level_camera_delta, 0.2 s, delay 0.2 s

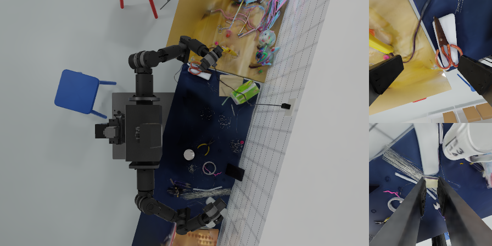R 209 1851 -572, -1 100 -6, -72 -5 -69, 15. L 182 1862 330, -8 100 2, -67 -4 -74, 86. Camera 1990, 2 100 -3, 100 -2 0

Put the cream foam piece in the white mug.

R502484420504491500485
